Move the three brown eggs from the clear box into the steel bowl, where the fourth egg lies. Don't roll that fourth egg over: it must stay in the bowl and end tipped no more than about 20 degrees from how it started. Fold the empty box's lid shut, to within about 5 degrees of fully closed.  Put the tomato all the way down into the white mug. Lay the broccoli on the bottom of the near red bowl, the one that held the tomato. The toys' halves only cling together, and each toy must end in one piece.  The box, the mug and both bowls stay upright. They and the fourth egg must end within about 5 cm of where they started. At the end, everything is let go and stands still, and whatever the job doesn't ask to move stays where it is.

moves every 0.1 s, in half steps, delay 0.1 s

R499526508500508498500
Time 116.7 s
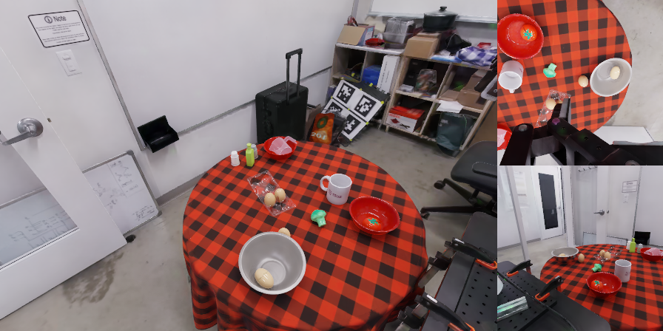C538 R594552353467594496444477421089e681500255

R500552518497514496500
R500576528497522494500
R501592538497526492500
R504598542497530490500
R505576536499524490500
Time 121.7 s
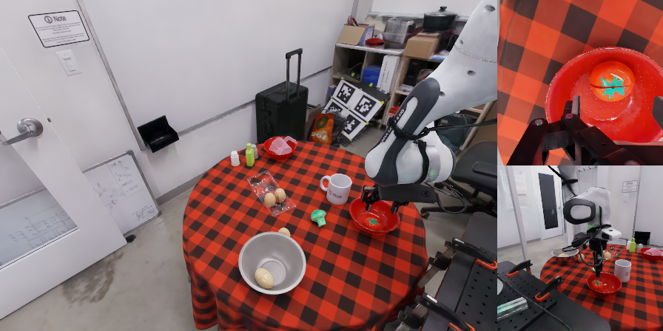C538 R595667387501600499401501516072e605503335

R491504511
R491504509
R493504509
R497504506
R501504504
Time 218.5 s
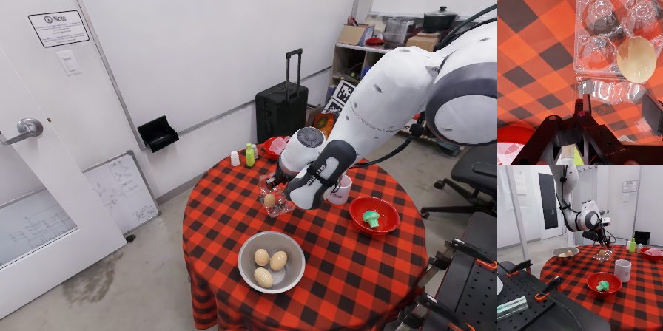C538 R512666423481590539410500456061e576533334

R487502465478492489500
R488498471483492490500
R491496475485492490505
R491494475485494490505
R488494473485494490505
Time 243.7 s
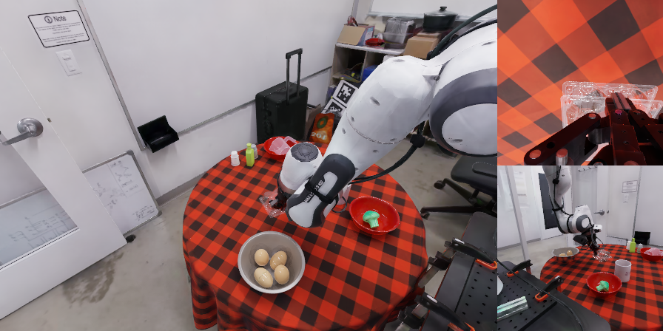C538 R517678405489595529408502461000e572533329

R499528510505506505500
R498522514505506505500
R498520514505506505500
R496516517505506505500
R496516517505506505500
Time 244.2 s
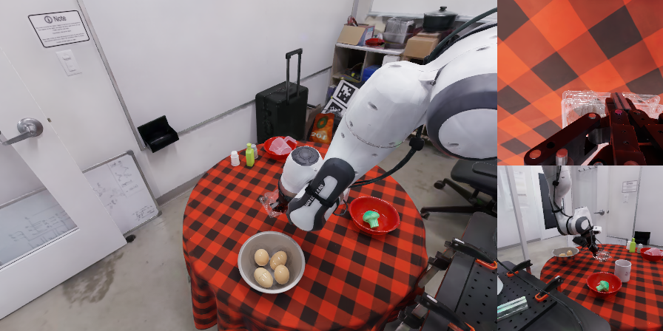C538 R517679404489595529408502460000e572535329

R498516516505506505500
R498516516504506503500
R498512514502504502500
R496506513
R493500511
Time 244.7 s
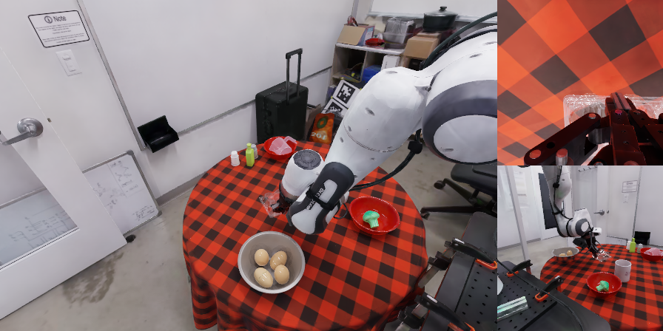C538 R517681405488594531407500463000e571536330

R497498508
R499500504
hold
hold
R504500497
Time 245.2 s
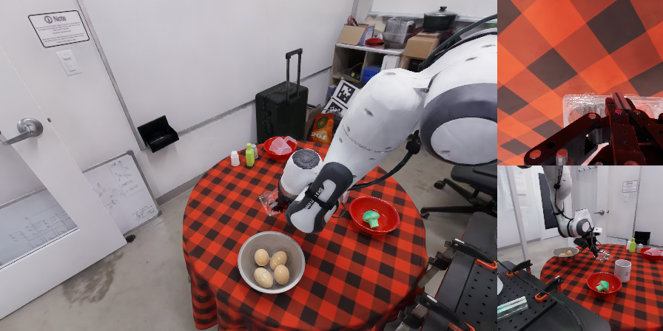C538 R516681407487594532407500463000e571537330

R504500497
R504500497
R504500497
R504500497
R504500497
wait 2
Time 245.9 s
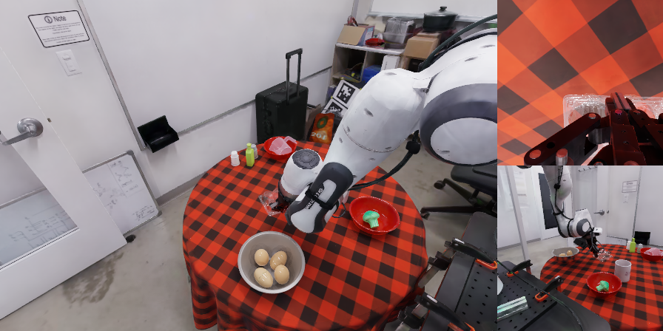C538 R516681407488594532407500463000e571537330

hold
hold
hold
hold
R500480498
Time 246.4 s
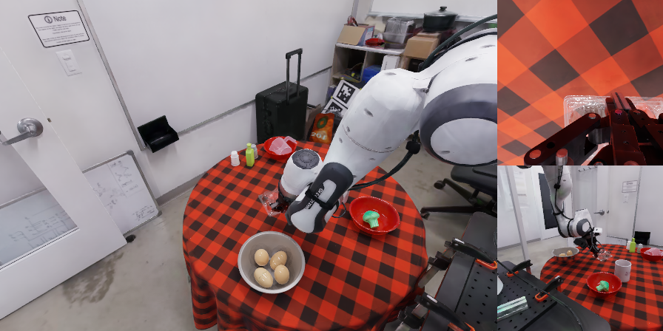C538 R517681407488594531407501463000e571537330

R501462496
R503428492
R506400485
R514384472492502497540
R521380461485502496540
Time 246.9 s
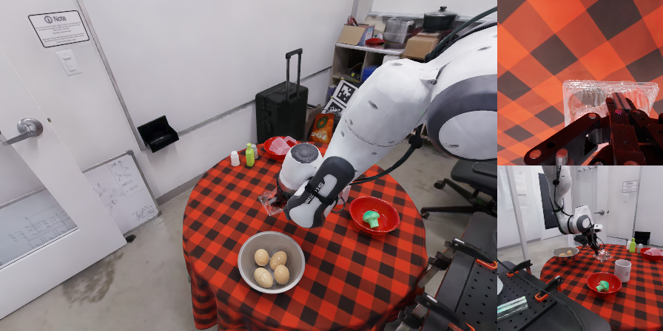C538 R515672408488594532407501463003e573531328

R523398457483500494540
R525416458485500494540
R522446467489498495540
R519472473494496499540
R515488480496496499540
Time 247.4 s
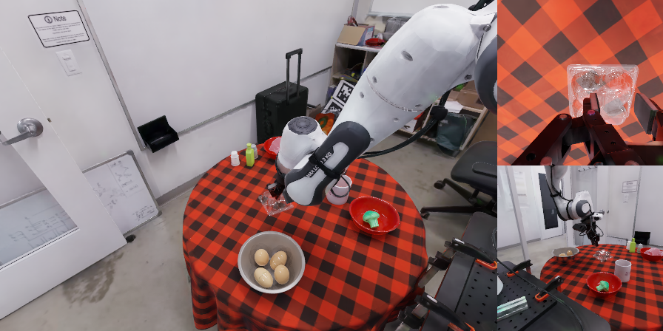C538 R517658404492596526406501465050e578519325

R514496482496494501538
R510494485498494500529
R506492487498494500520
R503490490498494502511
R499490492
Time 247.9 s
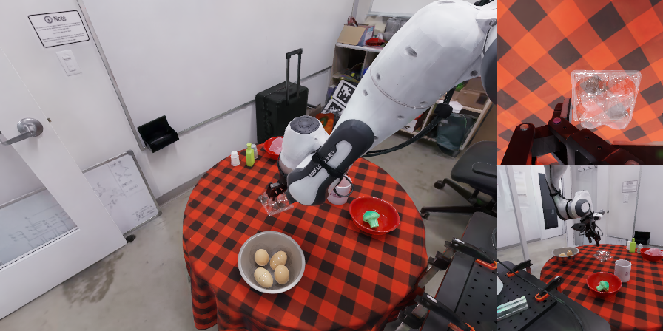C538 R519659402492597525407502464089e579518324

R499492494
hold
hold
R499504504
R497504504
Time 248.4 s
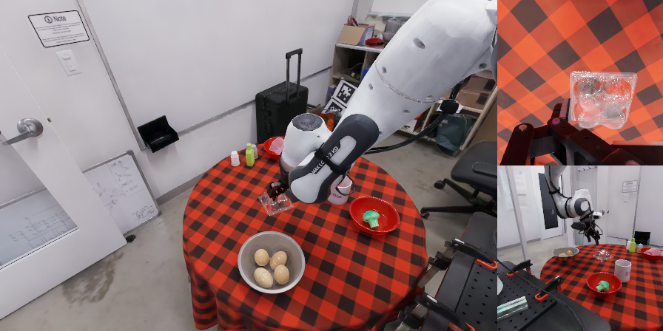C538 R519657401491597524407501463089e580516324

R497504504
R496504503
R496504503
R496504503
R498504502
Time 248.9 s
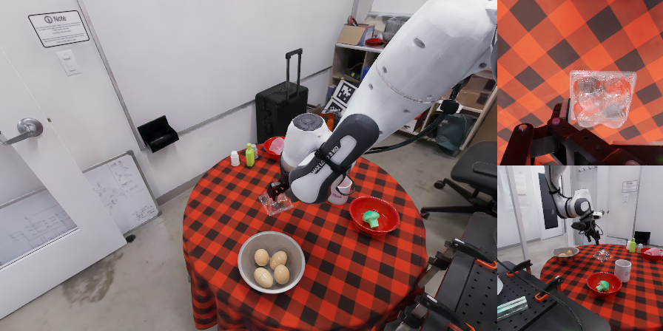C538 R519657401491597524407500463089e580516325

R498504502
R498504502
R498504502
R498504502
R498502502
R496502503
R496500503
R496500503
R496500503
R496500503
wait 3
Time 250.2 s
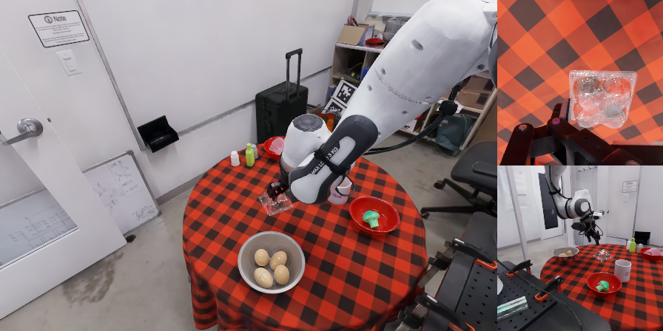C538 R518658402491597524407500463089e580516325

hold
hold
hold
hold
hold
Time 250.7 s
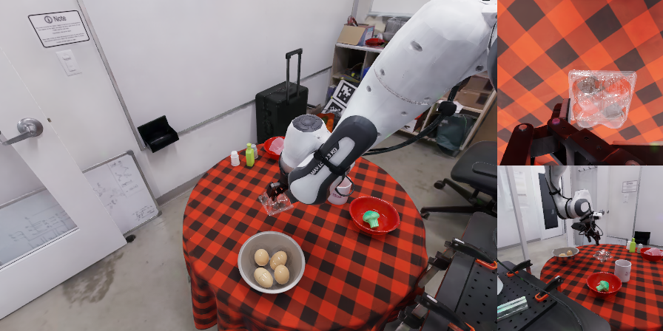C538 R518658402491597524407500463089e580517325

done
